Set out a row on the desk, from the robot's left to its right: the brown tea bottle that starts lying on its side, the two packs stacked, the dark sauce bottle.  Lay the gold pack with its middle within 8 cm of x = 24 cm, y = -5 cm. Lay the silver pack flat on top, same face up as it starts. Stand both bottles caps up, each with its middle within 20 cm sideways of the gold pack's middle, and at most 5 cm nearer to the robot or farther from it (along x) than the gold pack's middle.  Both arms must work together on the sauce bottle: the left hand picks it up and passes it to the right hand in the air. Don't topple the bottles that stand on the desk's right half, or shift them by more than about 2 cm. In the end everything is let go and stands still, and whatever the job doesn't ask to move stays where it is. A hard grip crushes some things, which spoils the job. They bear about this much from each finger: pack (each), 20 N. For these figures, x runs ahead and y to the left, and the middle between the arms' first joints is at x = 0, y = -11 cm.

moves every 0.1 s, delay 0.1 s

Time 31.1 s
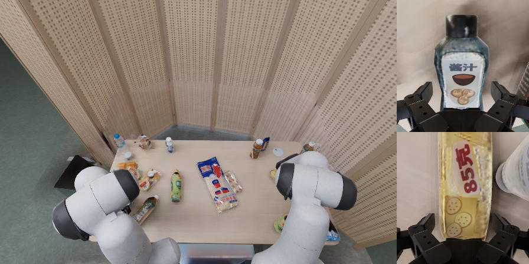C549 R641787373495599513592500538084e590640314 L387786341492598484588500453083e431631298

R500500499500500500486 L500500500500500500460
R500500499500500500495 L500500500500500500460
R499501494 L500493500500500500461
R499501490 L500487500500500500462
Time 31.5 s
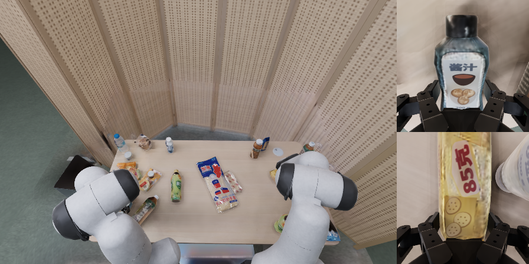C549 R641787373495599513592500538068e590639313 L387786341492598485588500453063e432630297

R497500479 L502469500500500500462
R496499474 L505457500
R496499476 L507455499
R497498483 L507462499
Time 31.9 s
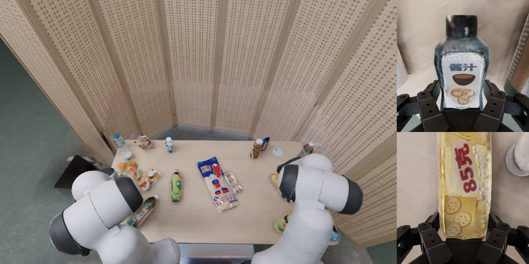C549 R640787365494599512592500538068e591637310 L388773341491598485588501453063e437626288

R499499494 L505482499
L503495500
L501503500
hold
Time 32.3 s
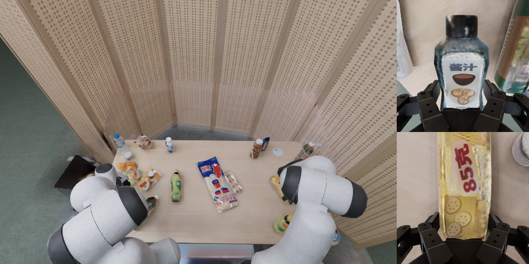C549 R640787361495599513592500538068e591636308 L389766340492598484588500453063e442623281

hold
hold
hold
hold
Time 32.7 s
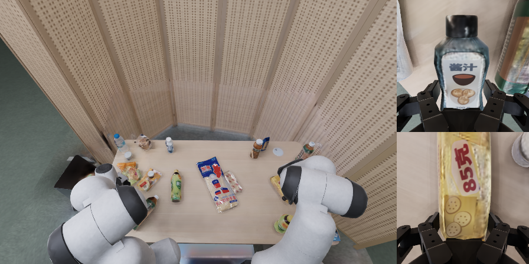C549 R640786362495599513592500538068e591636308 L389767341492598485588500453063e442623281

R500500500500500500517
R500500500500500500517
R497501506498500499515
R495501512496500498506
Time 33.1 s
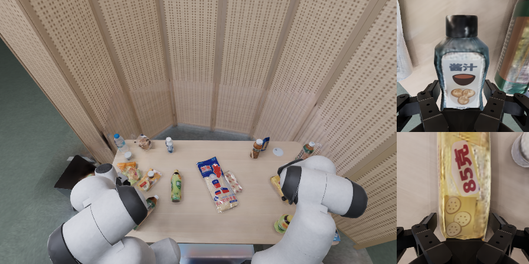C549 R640786362495599513592500538082e591636309 L389767341492598485588500453063e442623281

R490502521493500497500
R489501524491500497500
R491501522492500497500
R494500517494500497500
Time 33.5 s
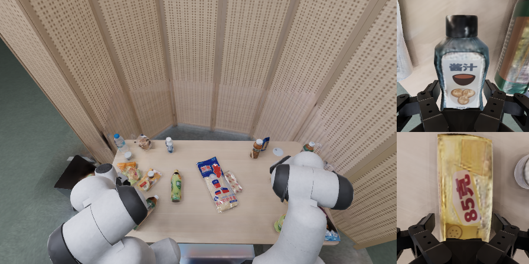C549 R636787371498600504592500539085e586638313 L389767341492598485588500453063e442623281

R498500506497500499500
hold
R502499498
hold
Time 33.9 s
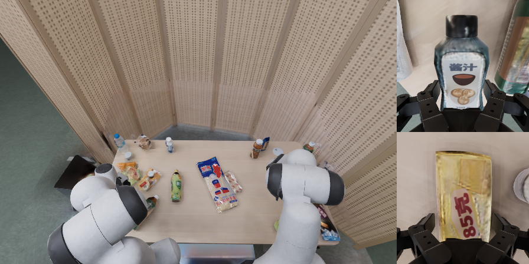C549 R635788374500600501592500539085e583640316 L389767341492598485588500453063e442623281

hold
hold
hold
hold
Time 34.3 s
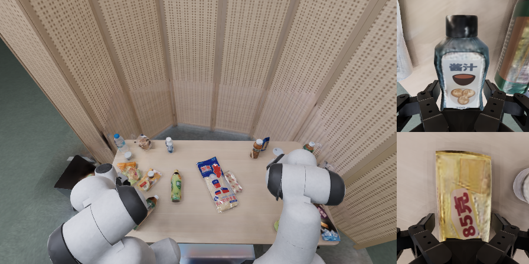C549 R635787374500600500592500539085e583640316 L389767341492598485588500453063e442623281

hold
hold
R500500499500500500483
R500499499500500500483
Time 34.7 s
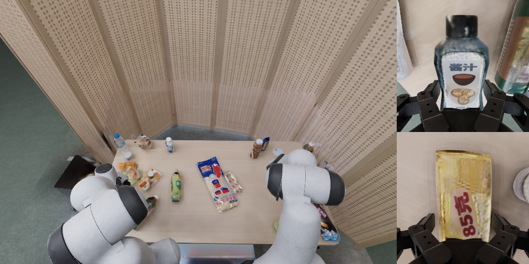C549 R635787374500600500592500539084e583640316 L389767341492598485588500453063e442623281

R500499500500500500486
R500500501500500500495
R500498500
R500493500
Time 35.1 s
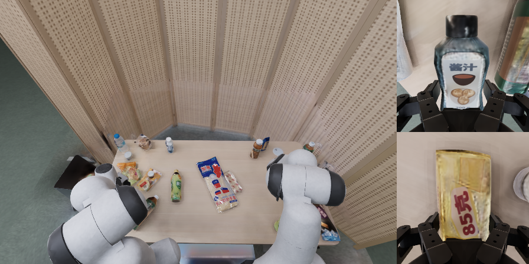C549 R635787374500600500592500539068e583639315 L389767341492598485588500453063e442623281

R496478499
R492465497
R487462494
R485469492
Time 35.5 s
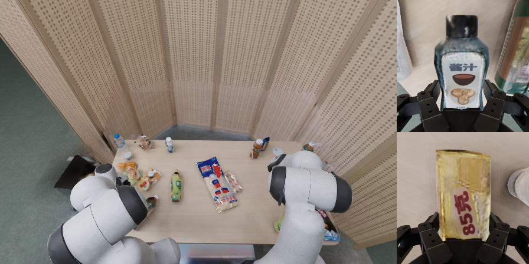C549 R633777373500600501592500539068e582635309 L389767341492598485588500453063e442623281

R492485494
R497495498
R503501500
R502501501
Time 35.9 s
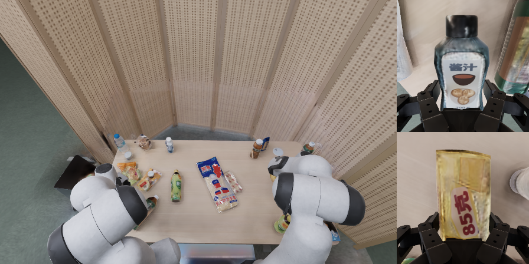C549 R629772371500600500592500539068e582630301 L389767341492598485588500453063e442623281

hold
hold
hold
hold
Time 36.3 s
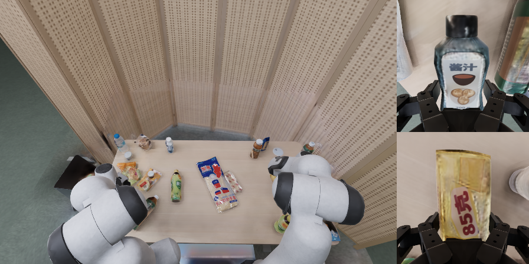C549 R630772372500600500592500539068e582630301 L389767341492598485588500453063e442623281

hold
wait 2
R490500497 L502498500501501499490
R480501493500501500500 L505497500501503498490
R458502485500504499500 L511493499503505495490
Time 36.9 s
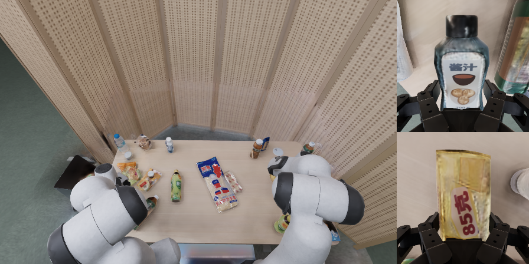C549 R628772371499600500592501538068e581630300 L390766341492599485588499452063e442623280

R445502480500505499500 L515491499504507493490
R435502477500505499500 L521487499506509490490
R437501478501506500500 L524486498507511489490
R439498478501506499500 L527486498508511488490
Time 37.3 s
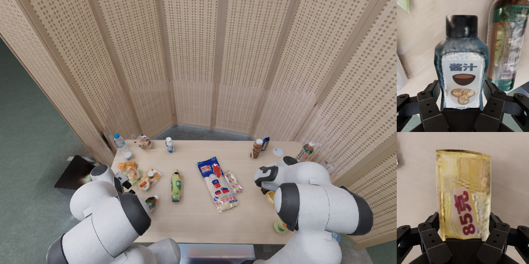C549 R607773365500600499594501533068e580626292 L395763341500600490582494443063e445622275

R438497477501505499500 L527487498508511488490
R436495477501505499500 L528490499507512488490
R437494477500506500500 L529492500507512488490
R437494478500506500500 L530495499508512488490
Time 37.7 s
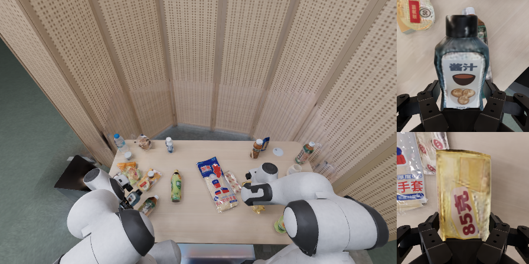C549 R578772355500600500597500524068e581623281 L408757340519598500567487427063e449621264

R436494478500505500500 L530496498508512488490
R436495478501505500500 L530498497508512488490
R437495477500506500500 L531498499507512488490
R437496478500506500500 L531498499507512488490
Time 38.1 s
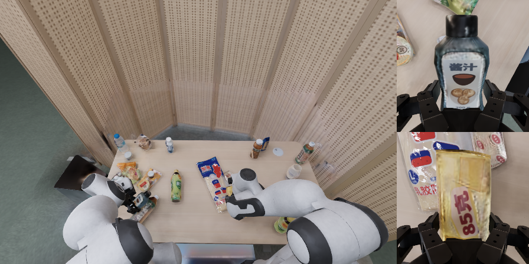C549 R551770347500600500599500516068e579622276 L421755339537593505550485415063e449621259

R437498478500505500500 L530497499507512488490
R437506479500505500500 L529499498508511487490
R439514479500506500500 L529501498508511487490
R440520481500506500500 L529506498507512488490
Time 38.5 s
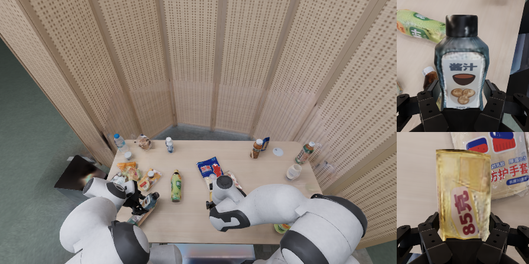C549 R525770338500600500600500508068e571623276 L433754338554584507531488406063e447622259

R440520481501506500500 L528509499507512489490
R452522485500505500500 L526511500507512489490
R464524489500503500500 L525512499507511488490
R484524496 L521511500505509490490
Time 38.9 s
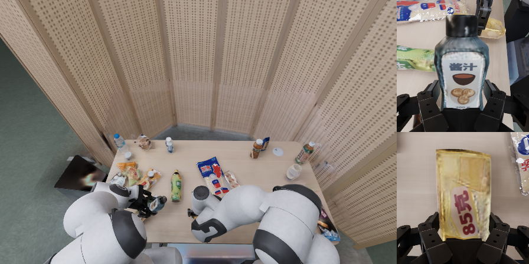C549 R502779330500600500600500501068e555627283 L446757337569573504511495401063e444622266

R494520500 L517510500504508492490
R500510500 L510506500503505495490
R500505500 L506504499501503496490
L501502499
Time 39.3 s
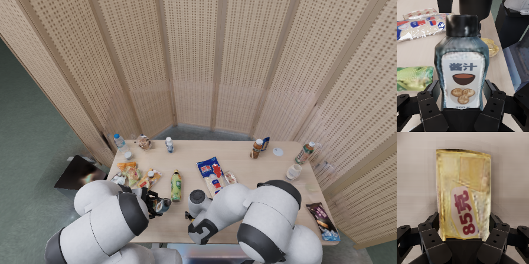C549 R500786330501600500600499500068e548631288 L452760337576565500501500400063e443622277

hold
hold
hold
hold
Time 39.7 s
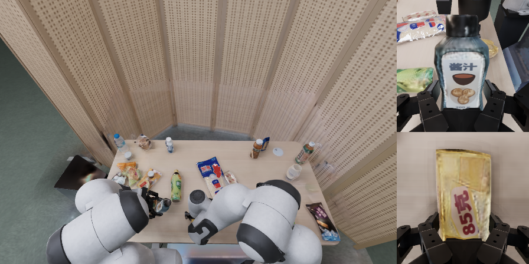C549 R500787330500600500600500500068e547631288 L452760337577564500500500400063e443623278

hold
hold
hold
hold
R500499500500500500517
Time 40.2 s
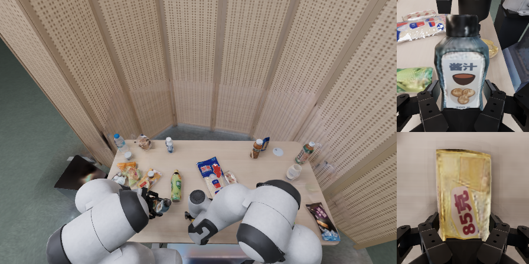C549 R500787330500600500600500500068e547631288 L452760337577564500500500400063e443623278

R500499500500500500517
R500496500500500500514
R500493500500500500506
R500478500500500501500
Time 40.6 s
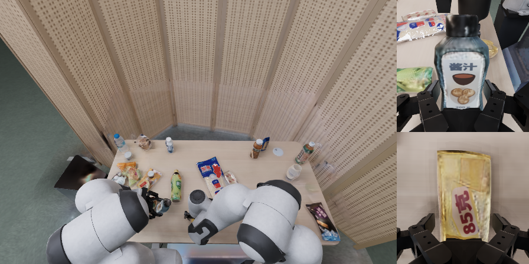C549 R499786330500600500600500500085e549630287 L452760337577564500500500400063e443623278

R500465501500500502500
R499448503500500509500 L506500500
R497443505499500514500 L512500500
R495439507498500520500 L525500501
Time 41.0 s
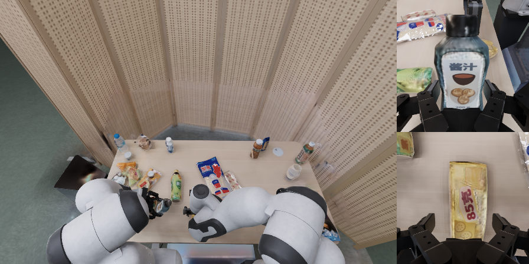C549 R498770332491600502600509500085e561625278 L453760336577564499499499400063e443622278

R492438507498499522500 L533500501
R489441508498499523500 L538500501
R489447506498499522500 L538500501
R480469504499499515500 L530500502
